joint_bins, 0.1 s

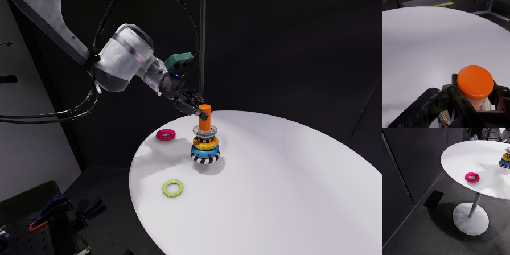R joints 3 13 3 -122 -76 125 -54, 624 -97 210, 35 -76 -55, -90 -43 2, 40. Camera 252 -417 428, 60 64 -48, 72 -69 -2

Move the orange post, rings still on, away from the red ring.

126 129 126 129 128 129 128 0
